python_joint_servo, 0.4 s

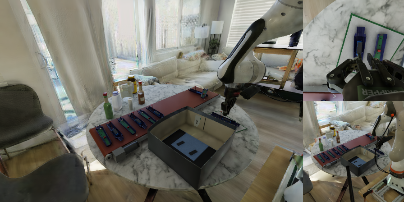R joints 0 10 -28 -145 13 154 -41, 400 -233 66, 1 0 -100, -2 100 0, 24. Camera 118 510 510, 71 -53 -46, -60 -80 -3
arm.servo_j([-0.008, 0.181, -0.489, -2.530, 0.221, 2.694, -0.723])
arm.gripper.move(0.024)

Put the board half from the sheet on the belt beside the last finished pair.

arm.servo_j([0.087, 0.105, -0.491, -2.554, 0.115, 2.654, -0.530])
arm.gripper.move(0.056)
